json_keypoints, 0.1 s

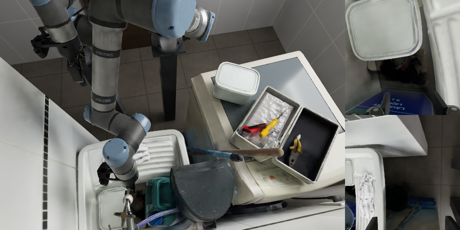R 252 -147 464, 25 0 -97, -97 0 -25, 87. L 635 -52 211, 24 0 -97, -96 17 -24, 60. Camera 738 87 1122, -39 7 -92, 19 98 0
{"right": {"points": [221.2, -146.8, 579.7, 303.3, -146.8, 477.1, 199.9, -146.4, 450.0]}, "left": {"points": [606.3, -51.6, 327.6, 596.7, -45.2, 201.7, 673.2, -58.4, 220.5]}}

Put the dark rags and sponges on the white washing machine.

{"right": {"points": [221.1, -146.9, 579.4, 303.4, -146.8, 477.0, 199.8, -146.5, 449.7]}, "left": {"points": [637.4, -58.4, 280.2, 620.6, -48.6, 155.2, 698.0, -65.1, 169.3]}}
